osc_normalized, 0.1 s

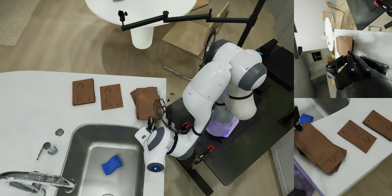R 359 -202 45, -49 -73 -48, 27 39 -88, 8. Camera 681 196 1039, -33 -44 -84, -81 59 1

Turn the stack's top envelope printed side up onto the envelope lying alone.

[-0.014, -0.024, 0.123, 0.000, 0.004, 0.002, 1.00]
